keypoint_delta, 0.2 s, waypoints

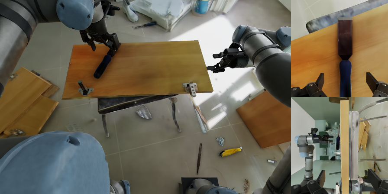R 314 558 468, -99 1 -11, 1 100 -1, 87. L -174 489 465, 0 100 0, 96 0 -29, 87. Camera 1027, 1 89 45, 100 -1 0

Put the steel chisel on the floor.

R500500500500496500500505500 L502501502499500498499500499
